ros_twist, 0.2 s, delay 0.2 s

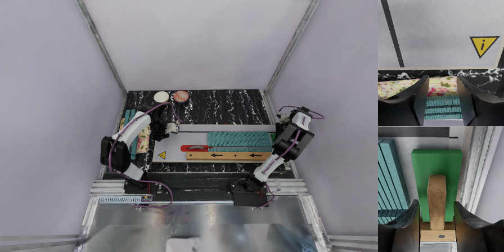R 269 -524 82, 17 0 -99, 3 -100 0, 46. L 247 208 140, 1 -27 -96, -100 -1 -1, 41. Camera -219 7 979, 54 3 -84, 3 -100 -2

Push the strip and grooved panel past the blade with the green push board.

right_twist: {linear: {x: 0.004, y: 0.001, z: 0.005}, angular: {x: 0.00, y: 0.00, z: 0.00}}
right_gripper: {position: 0.002}
left_twist: {linear: {x: 0.000, y: 0.000, z: 0.000}, angular: {x: 0.00, y: 0.00, z: 0.00}}
left_gripper: {position: 0.041}
